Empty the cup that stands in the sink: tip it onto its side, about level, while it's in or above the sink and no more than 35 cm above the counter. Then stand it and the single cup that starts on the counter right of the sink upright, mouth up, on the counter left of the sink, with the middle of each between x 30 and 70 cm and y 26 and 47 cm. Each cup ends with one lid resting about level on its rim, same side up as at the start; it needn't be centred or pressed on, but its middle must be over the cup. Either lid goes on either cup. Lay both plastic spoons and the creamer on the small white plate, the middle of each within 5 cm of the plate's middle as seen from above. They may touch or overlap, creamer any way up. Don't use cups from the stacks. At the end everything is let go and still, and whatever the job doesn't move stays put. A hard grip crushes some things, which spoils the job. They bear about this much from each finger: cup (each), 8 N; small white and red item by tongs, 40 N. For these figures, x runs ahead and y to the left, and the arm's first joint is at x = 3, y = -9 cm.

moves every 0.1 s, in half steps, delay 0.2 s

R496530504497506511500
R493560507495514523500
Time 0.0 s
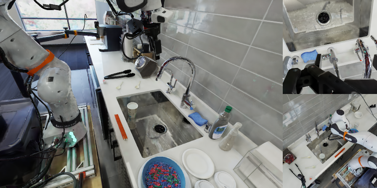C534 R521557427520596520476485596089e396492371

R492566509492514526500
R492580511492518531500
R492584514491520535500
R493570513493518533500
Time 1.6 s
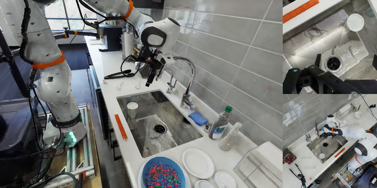C534 R514601432472595515517490598089e429490385

R497574523506524534500
R496576524506526534500
R499570524506524531500
R497576525507526532500
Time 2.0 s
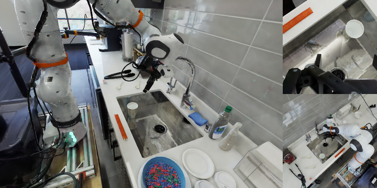C534 R512614435460590521530491595089e440493388

R498578528509528531500
R499574527509526528500
R502580527509526528500
R503584528510528527500
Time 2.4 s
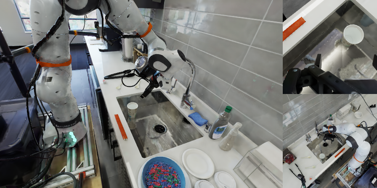C534 R509626438451582529542493590089e451498391

R505582530512526525500
R505586530513528524500
R505590532514528522500
R505586532514526522500
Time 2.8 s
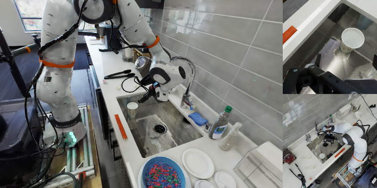C534 R507637441445574539554496584089e461504393

R503590534516526521500
R505592535517528520500
R505588535516526518500
R505590535517528517500
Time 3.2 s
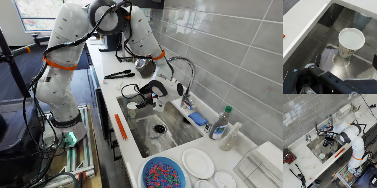C534 R505650444443565551565498576089e471512394

R506590537517528517500
R506584537517526514500
R509564528513520510500
R512554525511516508500
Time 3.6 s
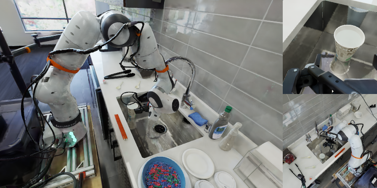C534 R503663448445556562575500566089e480521394

R513544524511516506500
R513538524511514506500
R512534522510514504500
R512532520509512503500
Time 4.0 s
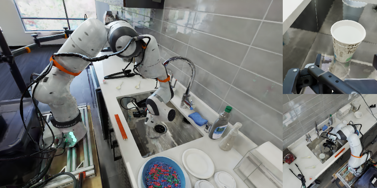C534 R502670450447551568579501561089e485529394

R512528517509512503500
R512524517507510501500
R513522515507510501500
R513522515507510501500
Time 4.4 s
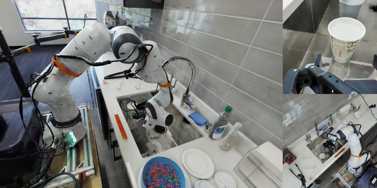C534 R502675452449548572582501557089e488533393

R511520514507508501500
R511514511504506501500
R513510510503506500500
R513504510504504499500
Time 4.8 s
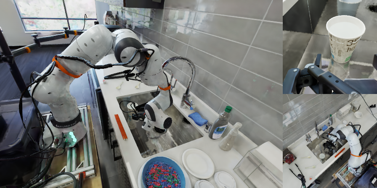C534 R502677452450546573583501555089e489536393

R513502510504504499500
R513502510
R511502508
R510502507
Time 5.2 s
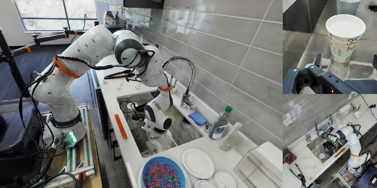C534 R502677453451546574583501555089e489537392

R507502504
R504502501
hold
hold
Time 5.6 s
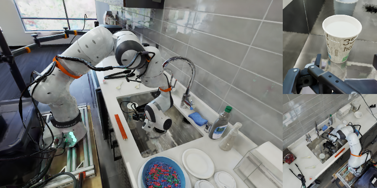C534 R503678454452545575584500554089e490537392

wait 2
R490516513
R483534526
R475552537
R471564541
R465562550
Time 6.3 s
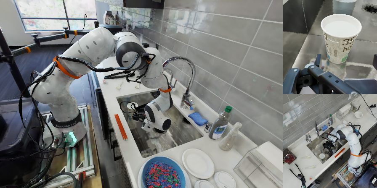C534 R502680456453545576585500553089e491540393

R461554557
R463538561
R464524560
R471512550
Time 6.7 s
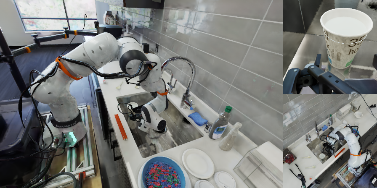C534 R496688464452544576585500553089e492545396

R475506540
R482504527
R486504517
R489504509
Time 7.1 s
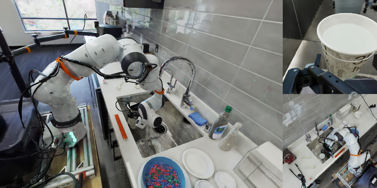C534 R492689472452544576585500553089e492547399

R492504503
R492502500497500500491
R493500499497500500491
R493486499497498500493
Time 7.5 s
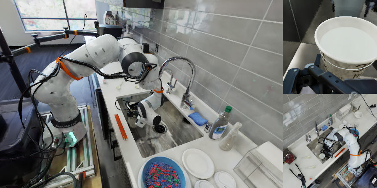C534 R492689473452544576585500553086e492547400

R491474497
R491460497
R491448494
R500416492
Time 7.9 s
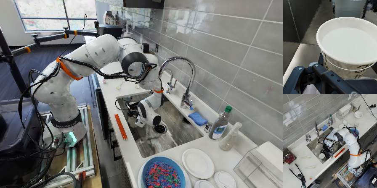C534 R492689474453544576585500553079e491546400

R506386489
R511360489
R511344486
R508340480
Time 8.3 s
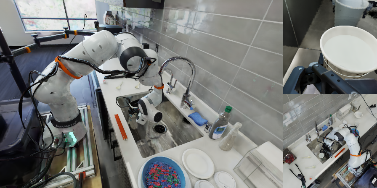C534 R495679475453545576585498553079e488539399

R503342477496496504500
R490384473496496504500
R478424473494494506500
R470460476494494506500
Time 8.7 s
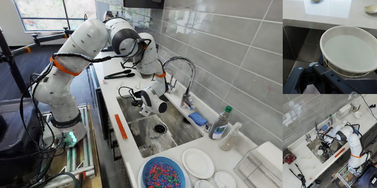C534 R501660475455545577586497551079e482526397

R467480479496494507500
R471486481496494507500
R476484482497494506500
R481484485497494506500
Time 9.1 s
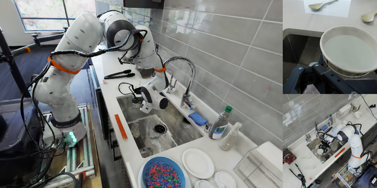C534 R499657474455545577586498552079e479521396

R491484489
R496488493
R500494497
hold
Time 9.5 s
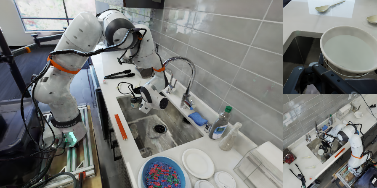C534 R497655472452545575584501554079e478520396

hold
R500506500
R500504503
R500504503
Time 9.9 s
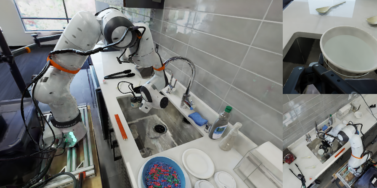C534 R497654472452545575584501554079e478519396

R500504503
R500504503
R500504503
R501504501
R503504503
R503504503
R503504503
R503496500493506513500
R501490499485512524500
R501482499478516537500
R501478499476518541500
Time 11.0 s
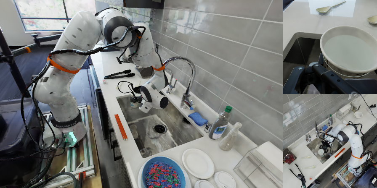C534 R497654472451545575585506552079e478519396

R501472499475518546500
R500470497475518546500
R500468494477518547500
R500466494477518547500
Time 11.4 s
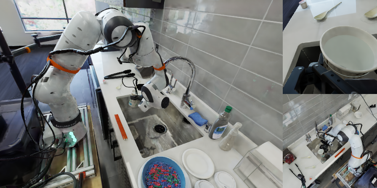C534 R496652472448542574585531542079e478519396

R500466494478518548500
R499466496481518548500
R500466497481518548500
R500468497482518550500
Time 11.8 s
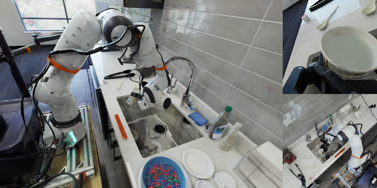C534 R496648471445537575578555529079e478519396

R503468497485518550500
R503470497485518550500
R506470497486520551500
R507472499489522551500
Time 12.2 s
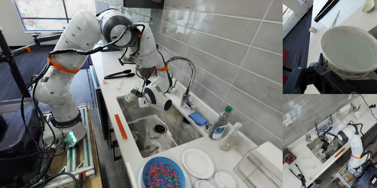C534 R495644470443531576563575517079e478520395

R510474501492522554500
R510474504494524552500
R513474507495526554500
R514474508498526554500
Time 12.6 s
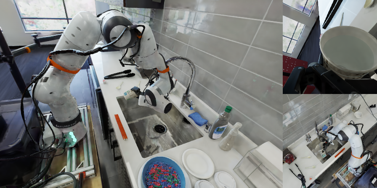C534 R494640469442522579543590507079e479520394

R514474508498526554500
R514474505498528554500
R513472504501528554500
R511472503501528554500
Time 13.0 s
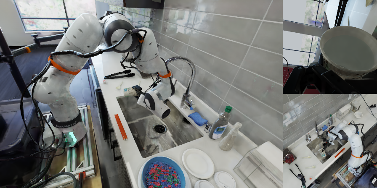C534 R494637469446510584518598500079e481523392

R510478504502522538500
R511486506503516523500
R511490508503512511500
R513490510503508506500
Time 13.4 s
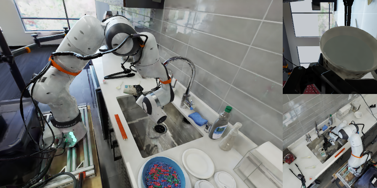C534 R494634468452500588497600498079e483524390

R511490508504508504500
R511492508503508503500
R509494508503508503500
R506496506
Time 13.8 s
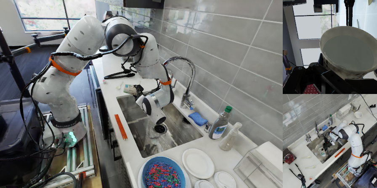C534 R495634469453499588495600499079e483525389

hold
hold
hold
hold
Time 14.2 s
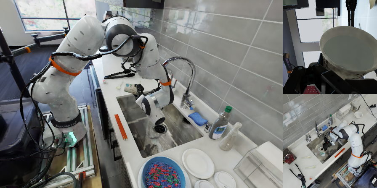C534 R496633469456498590494600500079e483525389

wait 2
R486502509500494483500
R470500516500490469500
R456498525499486455500
R447496526498484445500
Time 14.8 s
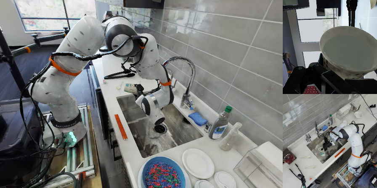C534 R495633470455498589497600501079e482524389

R441490526498482442500
R439488522496482441500
R441486521498482439500
R441486518499484441500
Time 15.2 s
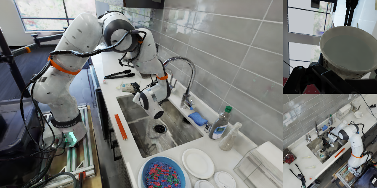C534 R488633476450507586521598504079e478519392

R444486518502484441500
R444488518502486441500
R446488518505486441500
R446488518505486441500
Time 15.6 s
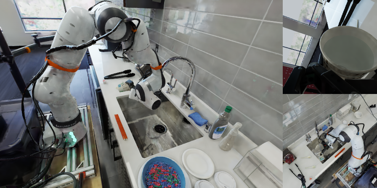C534 R481632480447519583545589509079e471512395

R446488518506486442500
R448488519506486442500
R449486518509486442500
R449486518509486442500
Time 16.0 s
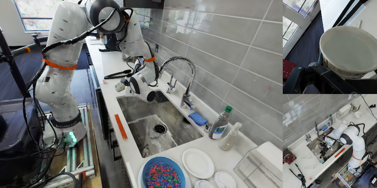C534 R473632484448529580566574516079e463506398

R449486518509486442500
R451486516512486442500
R451486516512484442500
R451486516513484443500
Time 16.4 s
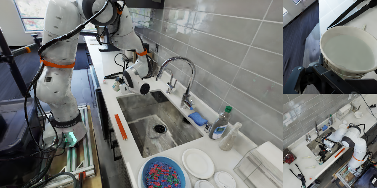C534 R466631489451536579581553525079e455502399

R451486516513486443500
R452486518515486445500
R451496516516486443500
R452504518516484443500
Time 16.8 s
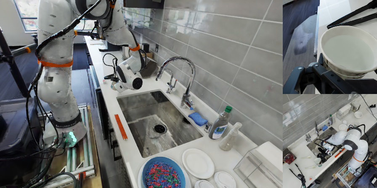C534 R459630493456541580589529534079e448498401

R462526510512488456500
R475540503508492469500
R489546500504494479500
R494550500503496486500
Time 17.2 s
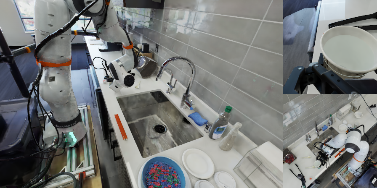C534 R452631496460544581591507541079e445498402

R497548503501496490500
R499542507500498492500
R504536510500498492500
R506528511500498492500
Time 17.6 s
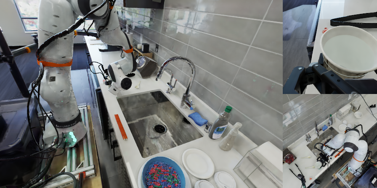C534 R450637495461544581591503542079e448499404

R507526510499498493500
R506526508499498493500
R507528507499498493500
R507526507500498494500
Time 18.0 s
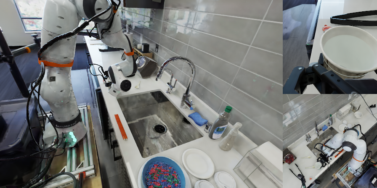C534 R450639495461544581591502542079e451501406

R507522507
R509518506
R509514506
R509512506
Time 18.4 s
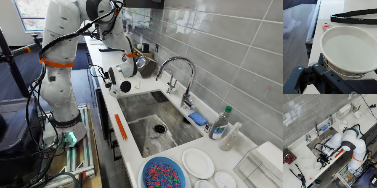C534 R450641495461544581591502542079e452503407

R506510506
R503508503
R501504501
hold
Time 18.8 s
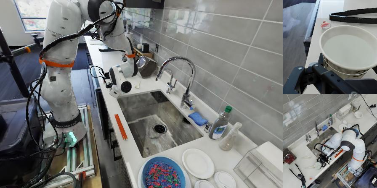C534 R451642496462545581590500543079e453503408

hold
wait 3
R500510497500500500509
R500520494500500500509
R501530490500500500507
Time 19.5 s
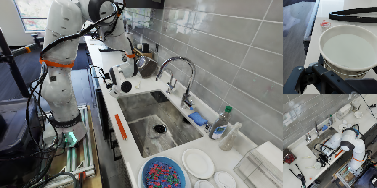C534 R451643496462545581590500543082e454504408

R501534490
R510526479
R515516470
R526504450
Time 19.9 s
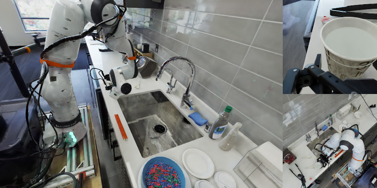C534 R451647494462546580590500543089e456505409

R532494433
R539468412501494501500
R541442398500488503500
R529438428493476499500
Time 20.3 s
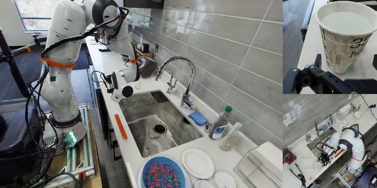C534 R457650487463548580591499542089e457505407

R514442463486466495500
R497456500480456492500
R490472521477452489500
R496486530474450486500
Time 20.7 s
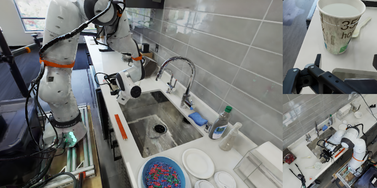C534 R463645479455552573584498553089e455503403

R499494533476450485500
R505498530477450483500
R510502530479452482500
R513508530479452482500
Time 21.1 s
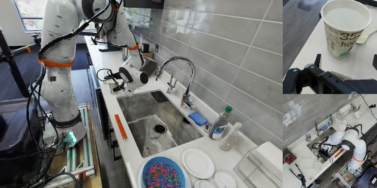C534 R463642484444563554568498573089e452502405

R516512530481452482500
R519514529483452480500
R522514529483452480500
R524512529484452479500
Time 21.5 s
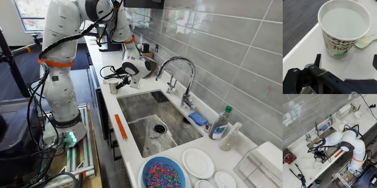C534 R464642490441573535548497588089e452504409

R527508529486452480500
R527504529487452482460
R529502525487450482460
R531500525487450482463
